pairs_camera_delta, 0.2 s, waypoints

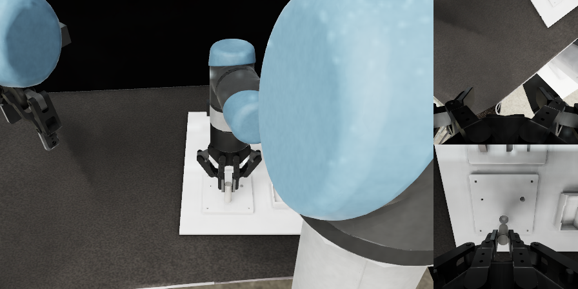R 24 80 813, 0 80 60, 100 0 0, 15. L -278 -22 587, -2 69 72, 80 45 -41, 85. Camera 717, 0 -70 -72

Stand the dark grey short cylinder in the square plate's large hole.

R: position x=+0 y=-1 z=+5 rotation rx=-0.3 ry=+0.3 rz=-0.3 grip=-15 | L: position x=+0 y=+0 z=+0
